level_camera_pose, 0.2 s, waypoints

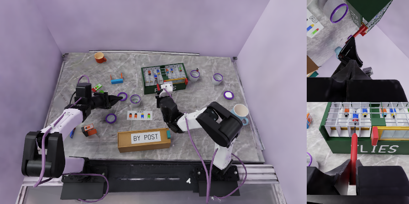R 58 860 553, -19 19 96, 98 0 19, 12. L -149 805 494, 59 55 60, -7 -70 71, 0. Camera 965, 2 86 51, 100 -2 0
R514715388481519596598500519012 L463701374559555560493430571000

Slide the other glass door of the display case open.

R514716390482520596598499519000 L463701374559555559494430571000
